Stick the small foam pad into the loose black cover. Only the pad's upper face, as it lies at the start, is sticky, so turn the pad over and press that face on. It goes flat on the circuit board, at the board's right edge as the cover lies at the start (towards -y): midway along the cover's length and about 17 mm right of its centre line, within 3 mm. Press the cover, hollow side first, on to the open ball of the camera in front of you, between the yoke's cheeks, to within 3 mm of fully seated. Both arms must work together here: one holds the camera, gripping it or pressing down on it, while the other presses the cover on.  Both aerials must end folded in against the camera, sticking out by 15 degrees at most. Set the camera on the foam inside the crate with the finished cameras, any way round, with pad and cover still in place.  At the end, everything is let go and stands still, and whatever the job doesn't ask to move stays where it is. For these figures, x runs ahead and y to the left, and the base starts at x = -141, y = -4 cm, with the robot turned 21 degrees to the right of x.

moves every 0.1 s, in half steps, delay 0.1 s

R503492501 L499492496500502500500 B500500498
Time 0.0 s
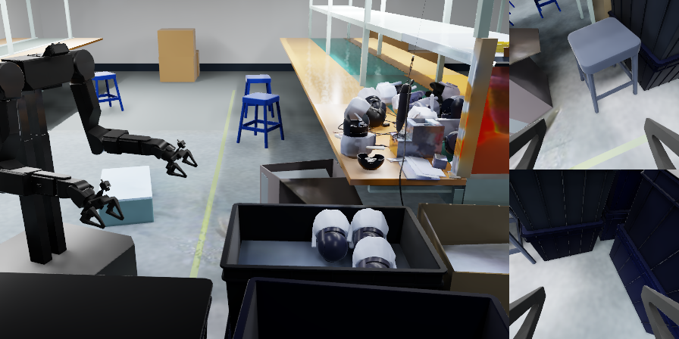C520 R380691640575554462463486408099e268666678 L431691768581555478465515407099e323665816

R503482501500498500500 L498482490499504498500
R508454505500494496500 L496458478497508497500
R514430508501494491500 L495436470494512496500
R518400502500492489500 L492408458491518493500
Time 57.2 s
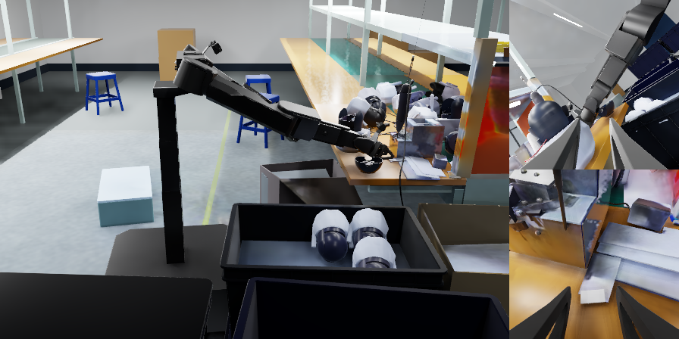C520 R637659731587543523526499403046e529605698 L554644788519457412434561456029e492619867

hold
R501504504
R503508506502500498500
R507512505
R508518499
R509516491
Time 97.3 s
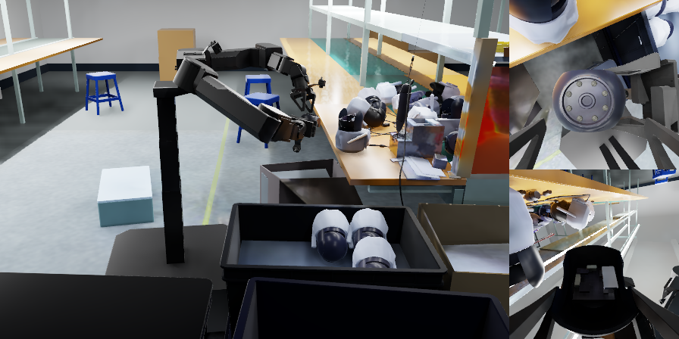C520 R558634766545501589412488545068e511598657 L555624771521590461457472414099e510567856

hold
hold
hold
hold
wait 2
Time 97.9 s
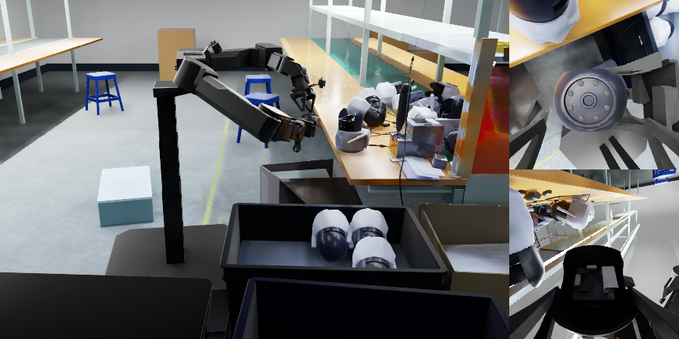C520 R558634765545501589412488545068e511598657 L556624771521590461458472414099e510568856

hold
L502512500498498500500
L502520500
L502532498
L503532496
L505528495498500502500
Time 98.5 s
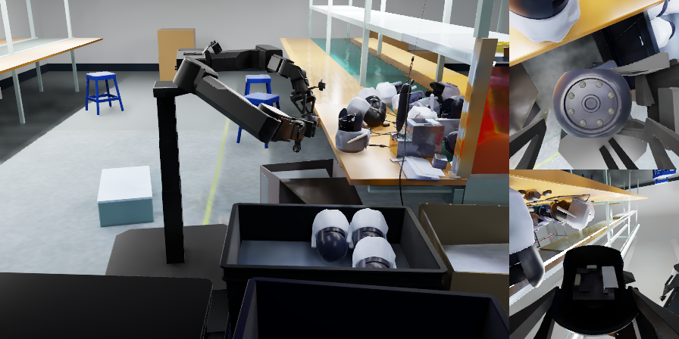C520 R558634765545501589412488545068e511598657 L556628771522589460458472414099e510570856

L505520493
L505516493
L506514489
L504516488
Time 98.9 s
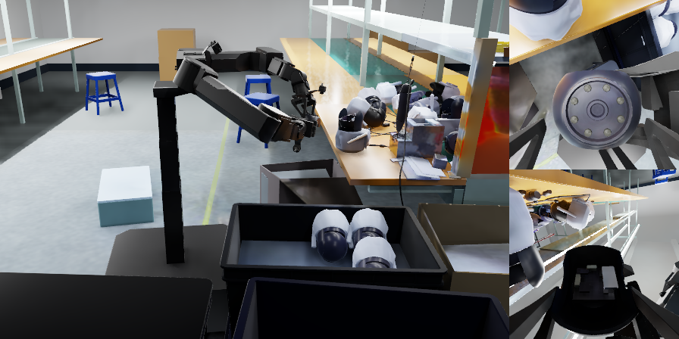C520 R558634765545501589412488545068e511598657 L557631771521589460459471414099e511572856

L502520484
L500514482
L500512484
L502508486
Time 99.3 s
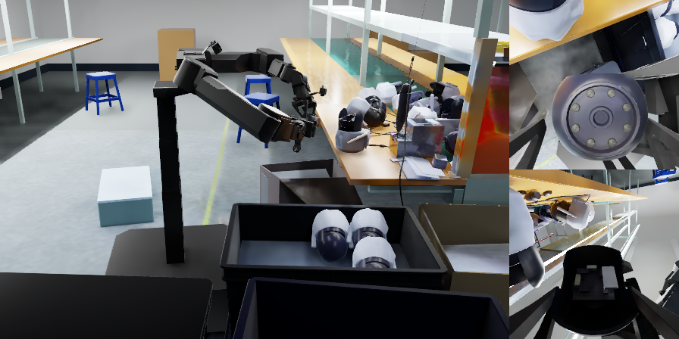C520 R558634765545501589412488545068e511598657 L557633771521589460459471414099e511573855

L502508486
L500508488
L499506490500502500480
L499506490500502500480
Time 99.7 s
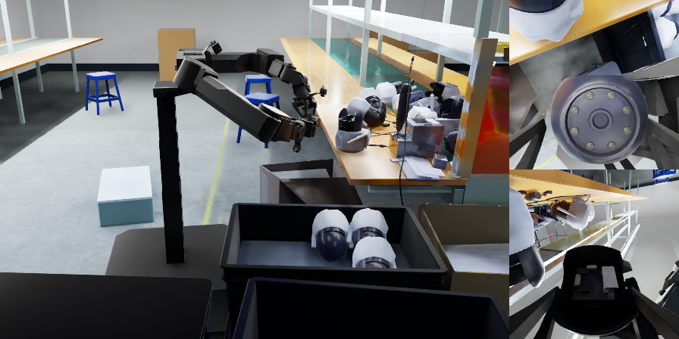C520 R558634765545501589412488545068e511598657 L557633770521589459458470414091e511573855

L501508496500498500489
L499506496500498500490
L499506496500500500490
R497500504
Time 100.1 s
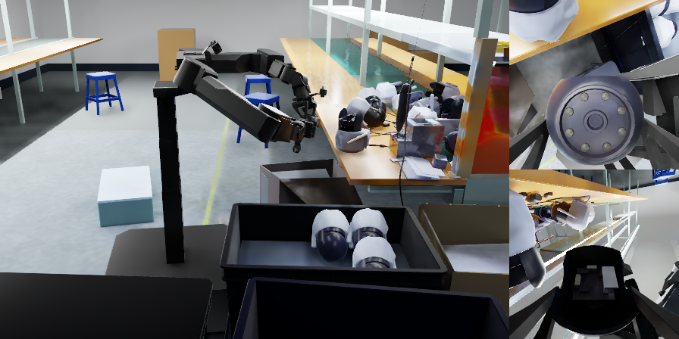C520 R557634765545502589412488545068e511598657 L557634769521589459458470414091e512574854

R497500504
R497500506
R497500504
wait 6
R498500502500498500514
R498502500500498500511
R493500489500500500522
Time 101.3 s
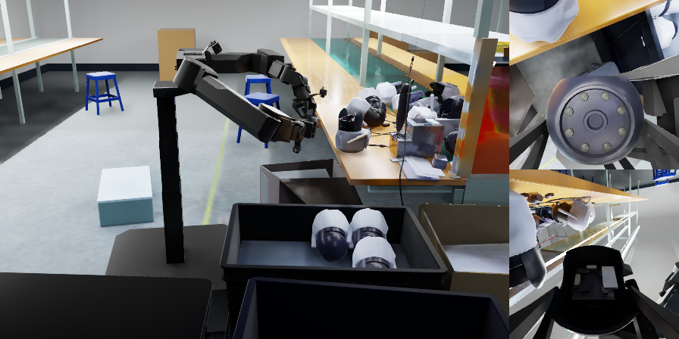C520 R557634765545502589411488545078e511598657 L557634769521589459458470414091e512574854

R491506475500500500514 L500496502
R482508453500500502508 L502494502
R481514431 L501494504
R487514419508506515509 L511480506501502496490
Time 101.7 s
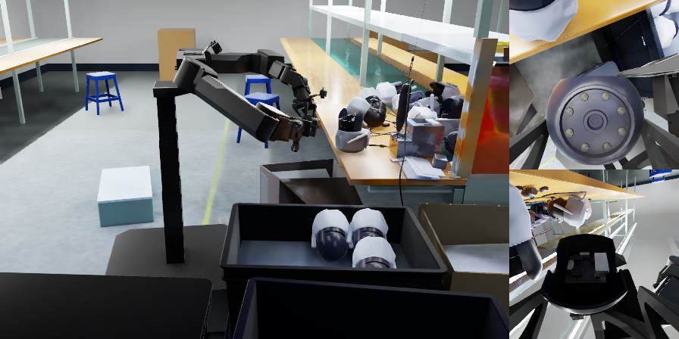C520 R555631761544500590411488544091e509597654 L557635769521589459458470414091e512574854

R494518423517508526509 L517470508501504492490
R520532424528512544506 L541438514502506482490
R543534423539514556500 L556412520504510474490
R568538418543520558500 L575398526504510470490
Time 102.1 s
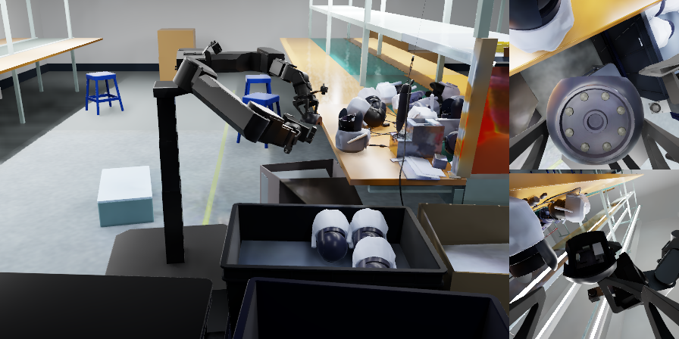C520 R553631749546492588420454538099e502596647 L561626768526587458449475418091e511570854

R572540413544522562500 L581400529504508470490
R570544415544520564500 L596422523504506472490
R568542418544518562500 L604442510504506474490
R563538426546516563500 L618470496503504476490
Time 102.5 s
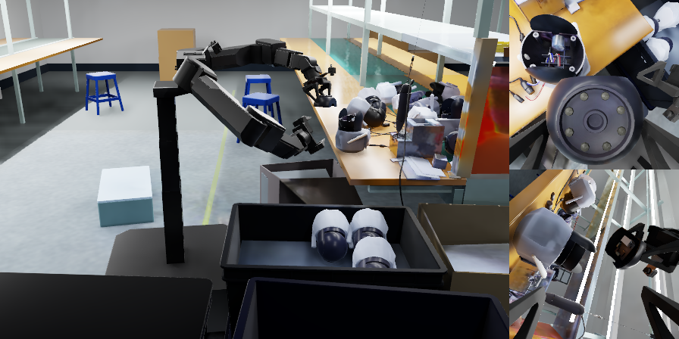C520 R564634737559487580451416522099e500598647 L575612771537583457439487422090e511562852

R558538431546516563500 L618488478503506478490
R546534458546508561500 L605504484502502484490
R539528483550502561500 L589512496502500488490
R532520518554496560500 L558520506501498494490
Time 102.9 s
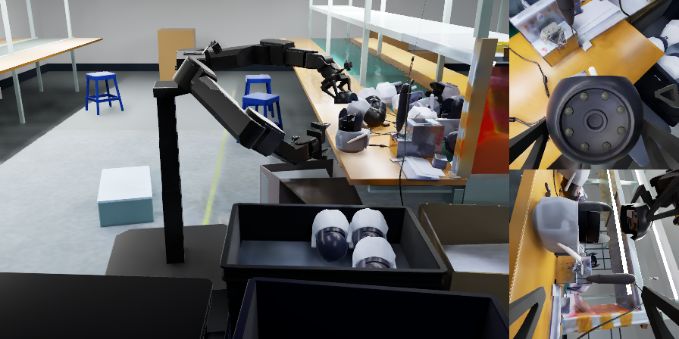C520 R576638725570491571503401485099e500601647 L597608766546577455432498427090e516562840

R524512544557490556500 L533522509
R521510557559488556500 L512514504
R521508557559488558500 L504508501
R521506553559488558500 L499506496
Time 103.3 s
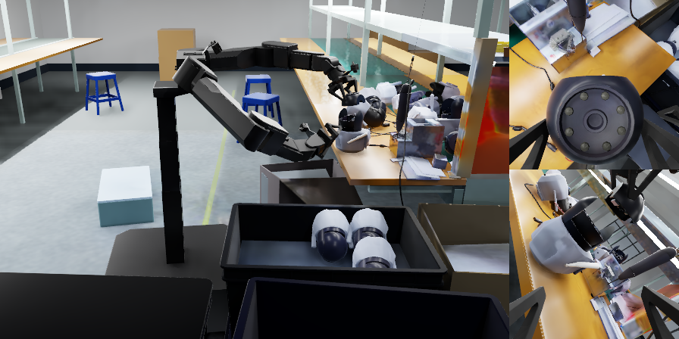C520 R581639735568491573545427449099e503605652 L601610767547576456434498425090e517563836

R526508550559490556500 L499508496
R530512546557492556500e525526538 L499506496
R533518543555492556500e527526542 L499506496
R539514541539494541500 L499506496
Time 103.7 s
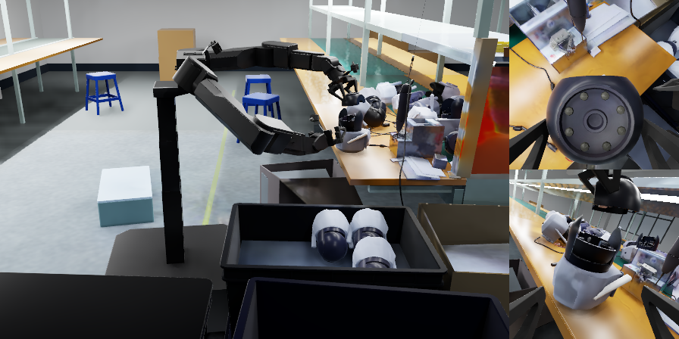C520 R583639747564488576574480435099e508609658 L601611767547576456434498425090e517563836

R551504539528500530500 L498506498
R556496536516504516500 L500504498
R554496531507506505500
R542500520504506503500
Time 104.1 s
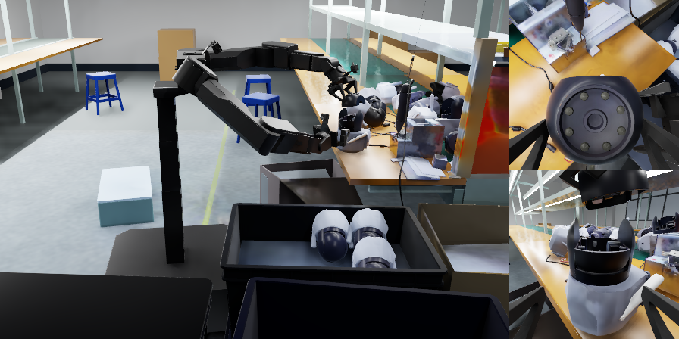C520 R589638757563485576577499436099e512612666 L601611767547576456433498426090e517564836

R533504508502506502500
R523508495
R519506490
R515506492
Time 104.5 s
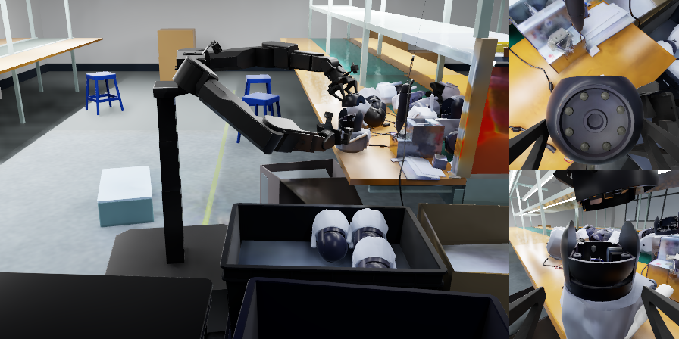C520 R592638759564485576576499435099e515612669 L601611767547576456433498425090e517564836

R513506492
R513506492
R513506494
R509504495
R504504499
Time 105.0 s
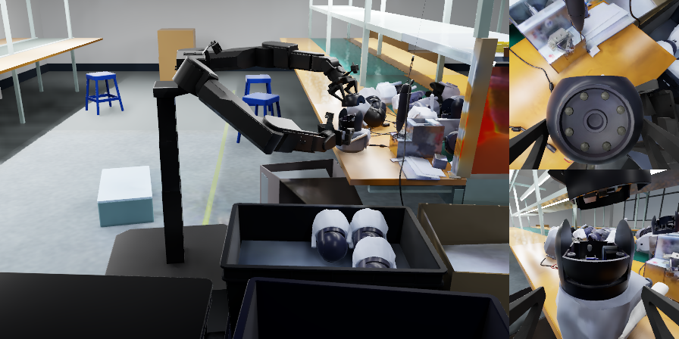C520 R593638758565485575576500435099e515612669 L601611767547576456433498425090e517564836

R502502498
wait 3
R507500507498498502500
R514498514498496502500
R523492521500496500500
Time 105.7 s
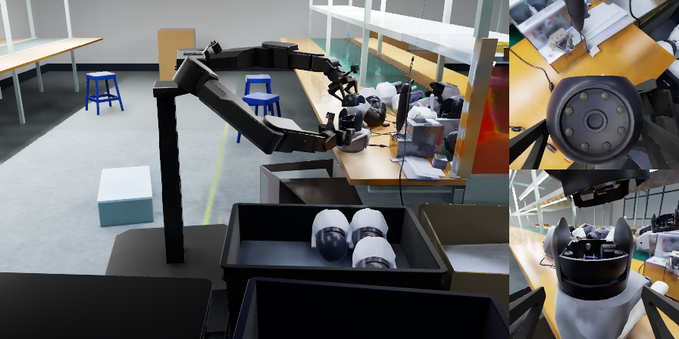C520 R594638758565486575576500435099e515612670 L601611767547576456433498425090e517564836

R523494523500496500500
R520502519
R517504512
R513504510
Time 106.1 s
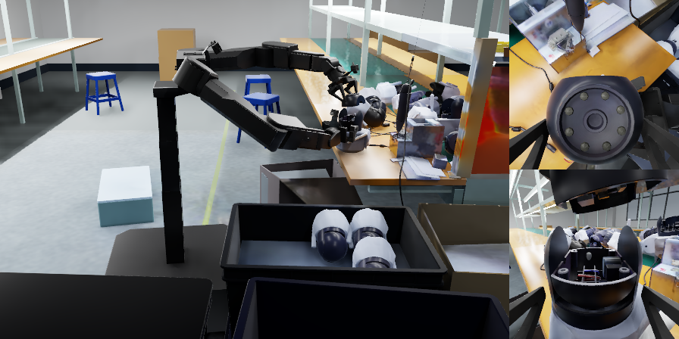C520 R599636763563486576577501436099e519611675 L601611767547576456433498425090e517564836

R511502511
R507502509
R504504503
R502504500
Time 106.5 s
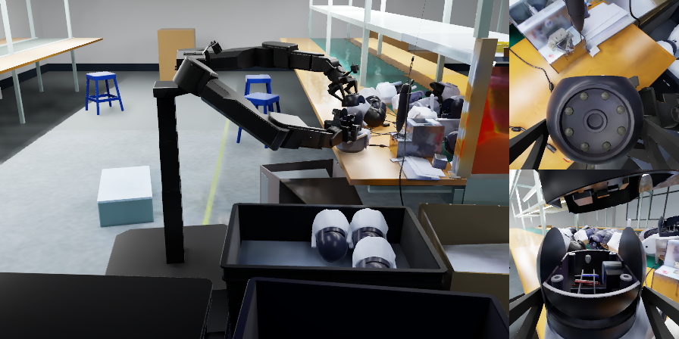C520 R600636765563486576577501436099e520611677 L601611767547576456433498425090e517564836

R500506498498500500484
R500506498498500500484
R500504498498500500488
R502504498498500500489
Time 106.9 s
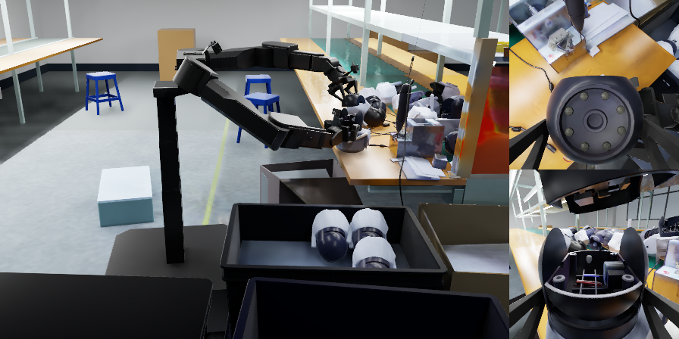C520 R600636765563486577577501437096e520611677 L601611767547576456433498425090e517564836

R502502498498500500489
R500502498
R498504500
R498508500
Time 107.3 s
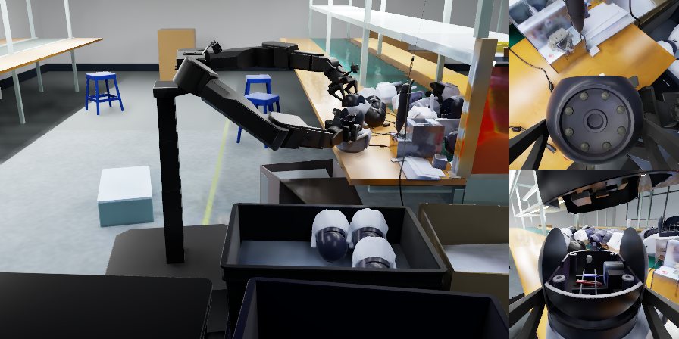C520 R600636765563486576577501436096e520611677 L601611767547576456433498425090e517564836

R498514500
R498516500
R500520500
R498518500
R498518502
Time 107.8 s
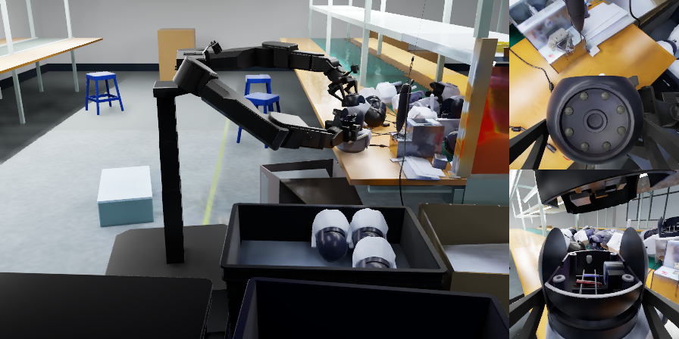C520 R601636764563485576577501437095e520611678 L601611767547576456433498425090e517564836

R496516501
R496516499
R496516501
R496516501
R498514502
R498510502
R500510500
R500508500
R500508500
R498506500
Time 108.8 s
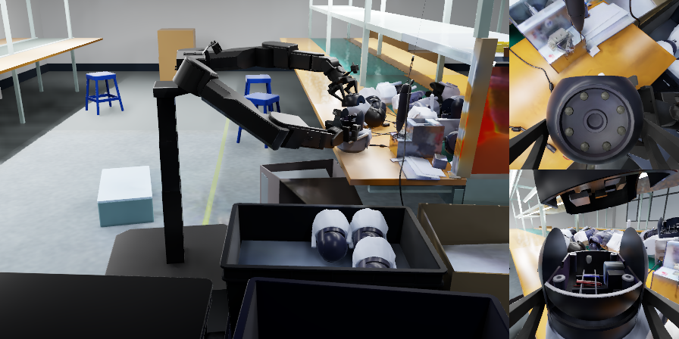C520 R601636765563485576577500437095e520611678 L601611767547576456433498425090e517564836

R498506500
R498506500
R498506500
R498506500
R498506500
R498506500
R498506500
R500506500
R500506500 L499510504501498496490
R498506500 L501516506
R500506500 L497526510500500498490
R498506500 L495532509498500498490
R500506500 L494534511
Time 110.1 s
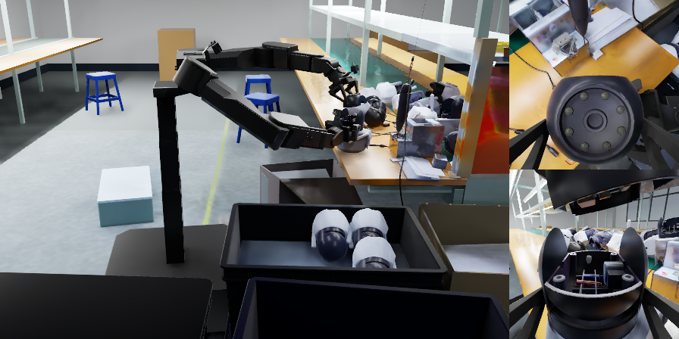C520 R601636765563485576577500437095e520611678 L602613766551574456434501425090e518565836

R498506500 L496532516
R500506500 L498524518
R500506500 L494518517504498503490
R500506500 L493516519503498504490
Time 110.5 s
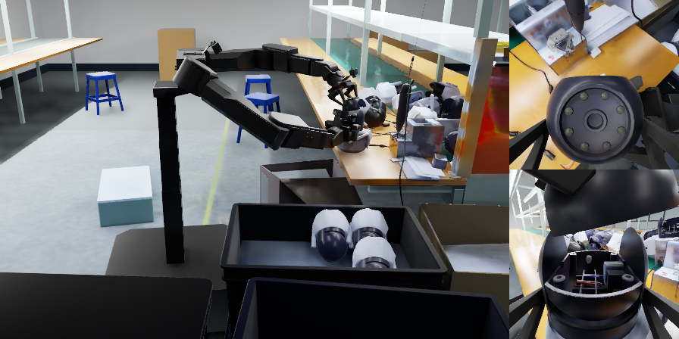C520 R601636765563485576577500437095e520611678 L601616766551574456434501425090e518566836

R500506500 L491512519
R500506500 L496510518505498507490
R500506500 L496512518509498511490
R500506500 L503508510509498511490
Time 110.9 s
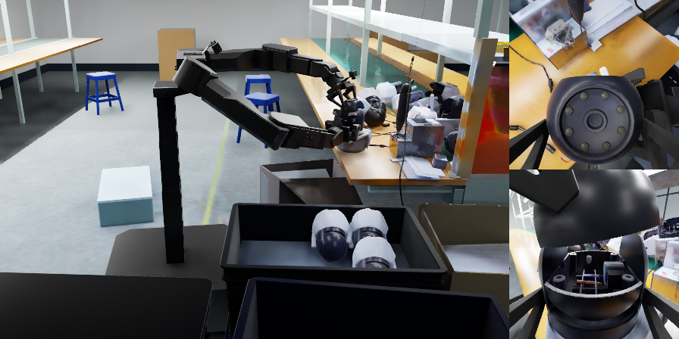C520 R601636765563485576577500437095e520611678 L599618768547578459434500425090e518566835

R500506500 L505506505511498511490
R500506498 L506506503512498514490
R500506498 L508506503513498512490
R500506498 L508508503509498507490
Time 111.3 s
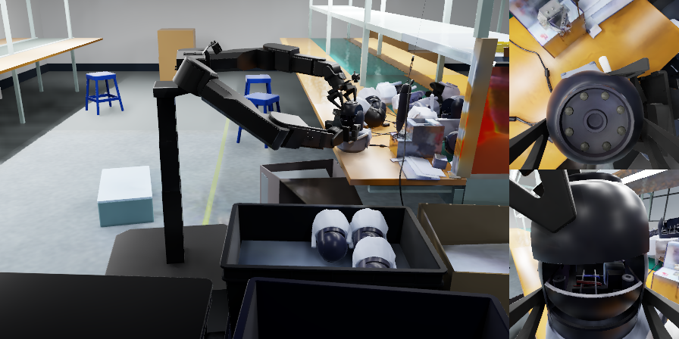C520 R601636765563485577577500437095e520611678 L599620768540585465433500425090e519566832

R500506498 L508508503
R500506498 L505506505
R500506498 L503512504502498502490
R500506498 L500516500
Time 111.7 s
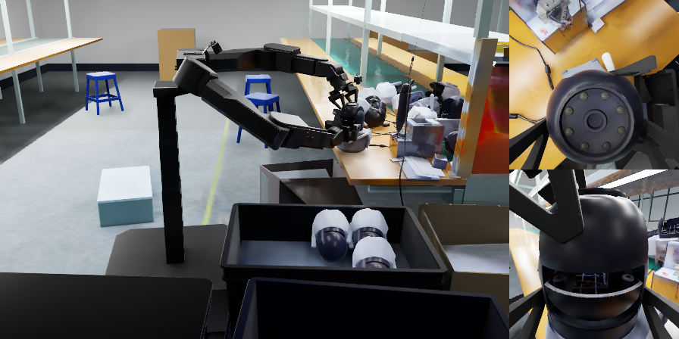C520 R601636765563485577577500437095e520611678 L601621768538586468434501425090e519565828

R500506498 L500512498
R500506498 L498508498
R500506500 L498508500
R500506500 L498508500
R500504498 L498508500
R500506500 L498508500
R500506498 L498508498
R500506500 L498506498
R500506498 L498506500
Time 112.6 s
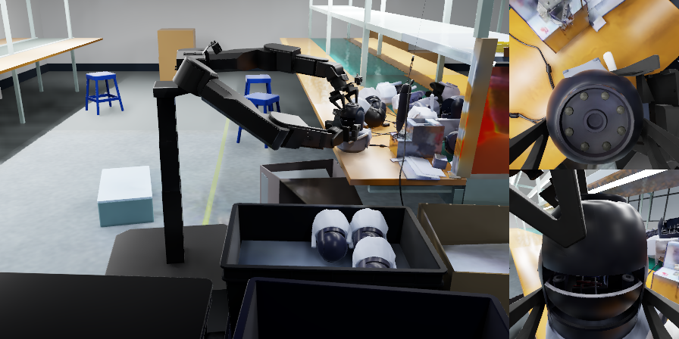C520 R601636765563485577577500437095e520611678 L601622768538587468434501425090e519566827

R500506498
R500506498
R500506498
R500506498
R500506498
R500506498 L500508502
R500506498 L500512502
R500506498 L499520504
R500506500 L499522506
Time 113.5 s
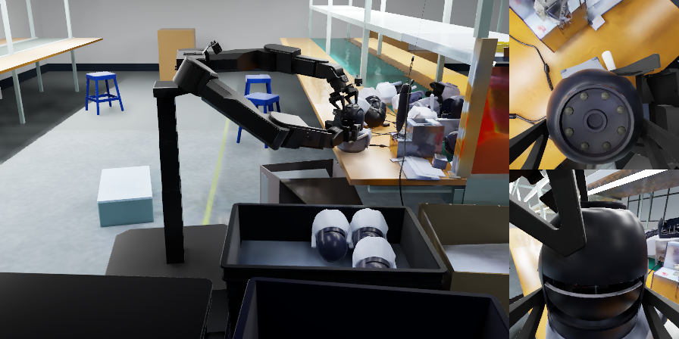C520 R601636765563485576577500437095e520611678 L601623768538587468434501425090e519566827

R500506500 L499524506
R498506500 L497528506
R498506500 L495526507
R498506500 L493528509
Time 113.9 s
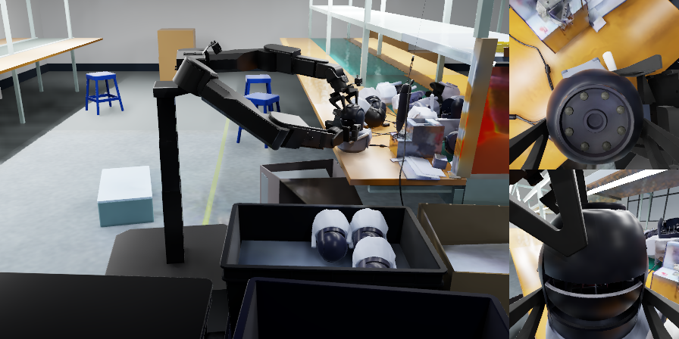C520 R601636765563485576577500436095e520611678 L601623768539586468435501424090e519567828

R498506500 L491528509
R498506500 L489528509
R498506500 L493524507
R498506500 L495518505
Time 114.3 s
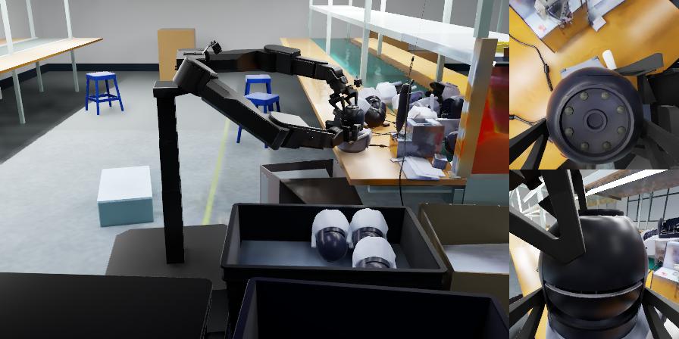C520 R601636765563485576577500436095e520611678 L601624768539586467435501424090e519567828

R498506500 L499518504
R498506500 L502520502
R498506500 L502520500
R498506500 L503518496
R498504500 L503514496
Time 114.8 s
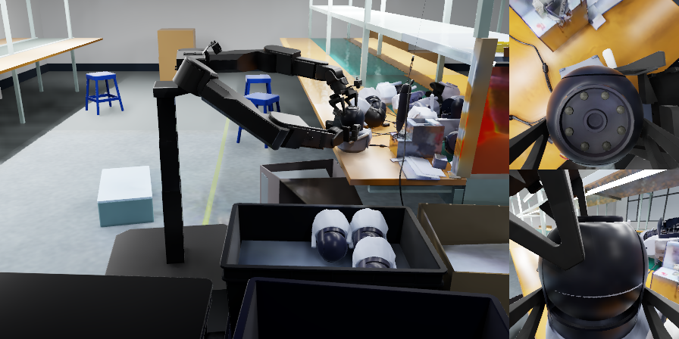C520 R601636765563485576577500436095e520611678 L601625768538586467434500425090e520568828

R498504500 L501514496
R498506500 L498514498
R498506500 L498514498
R498506500 L498514498
R498504500 L498514498
R498506500 L498514498
R498506502 L498514498
R498504502 L498514498
R498506500 L498514498
R498506502 L498514498
R498506500 L498514498
R498504500 L498514498
R498506500 L498512498
R498504500 L498510498
R498506500 L500508498
R498504500 L500504500
R498506500500500500514 L500502500502500502514
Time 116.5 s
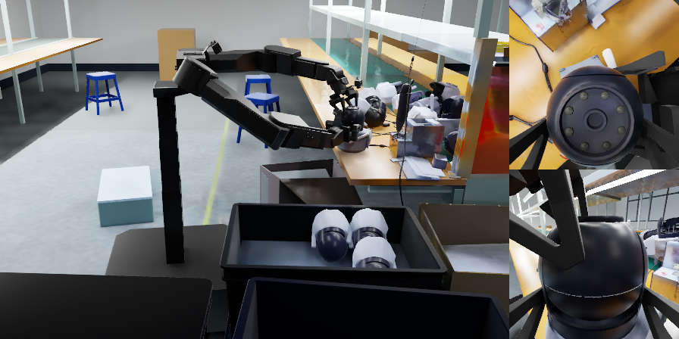C520 R601636765563485576577500436095e520611678 L601625768538587467434500425090e520568827

R498504500500500500506 L502500500502500502511
R498504500 L499494504502500500509
R500486502 L497486506
R502474498505500495500 L488470513
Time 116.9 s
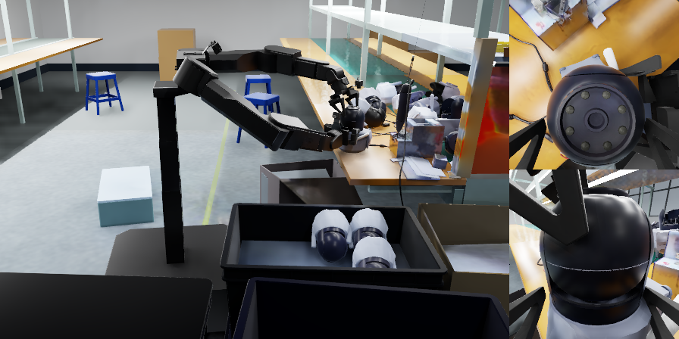C520 R600640764563488577577500436099e520612678 L601625768537587468434500425099e520567827

R497478494 L483456518
R490488485 L475440537497498496500
R484486482 L466430544495496491500
R481482477493500505500 L444442557493496489500
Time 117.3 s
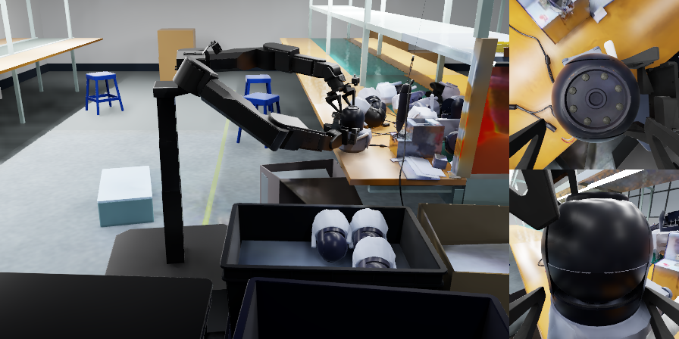C520 R599639764563488577577500437099e519611677 L597622773538588470436501423099e518565834

R481478477487502510500 L430452557492494487500
R482450483480504515500 L413462563492494487500
R483436490471506522500 L407464564490494485500
R484402500469502522500 L404462566490494483500
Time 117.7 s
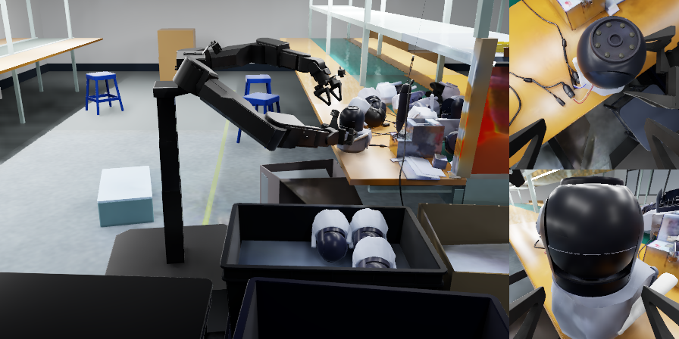C520 R596641759567510574574499433099e517607670 L585617786547583469444501417099e509562855

R483400506469502522500 L406462568492492481500
R483420510465502523500 L404462566492492481500
R484434512464502527500 L405464564490492483500e413514595
R494438515464504525500 L415464559492492483500e418516582
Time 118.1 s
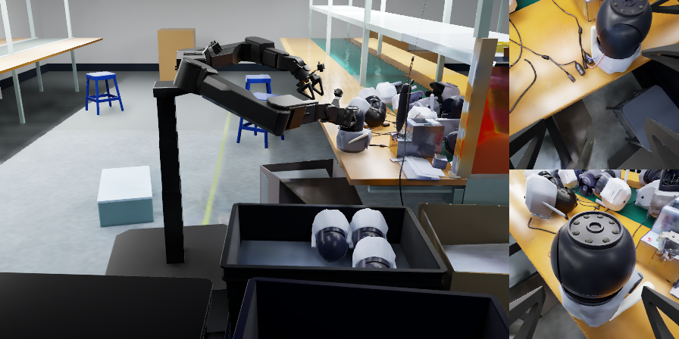C520 R594629758564544563571496430099e519593667 L569613801558576471453502412099e496562875

R501440524465504523500 L425472550492494487500
R501452540466502526500 L443490533495498491500
R507460537467502524500 L463488523495498493500
R518472519476506517500 L482488512497498496500
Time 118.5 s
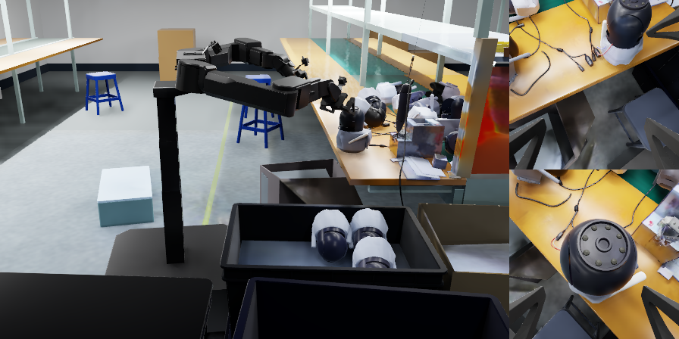C520 R593622761553573544571490430099e525580674 L557610811565570471457502410099e484564886

R520480513484506512500 L491490507
R515496508491504507500 L497490504
R513498510 L497490504
R505494507 L499492506
